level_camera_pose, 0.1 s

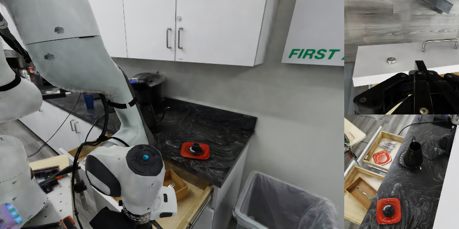R -95 524 339, -14 96 23, -78 -25 58, 0. Camera 729, 1 37 93, 100 -2 0
R476631335486596523422475558000

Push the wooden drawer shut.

R478644334489597523421478558000
